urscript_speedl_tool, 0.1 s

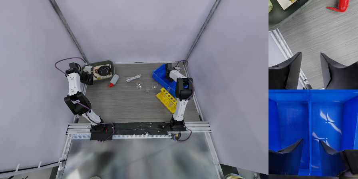R 354 915 638, 50 77 40, 63 0 -78, 35. L -418 779 523, 18 87 47, 93 1 -38, 40. Camera 966, -2 87 50, 100 3 0

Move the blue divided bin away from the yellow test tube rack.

speedl(in_tool([-0.001, -0.002, 0.007, 0.00, 0.00, 0.00]), a=5) # right
rq_move(164) # right
speedl(in_tool([0.000, 0.000, 0.000, 0.00, 0.00, 0.00]), a=5) # left
rq_move(137) # left
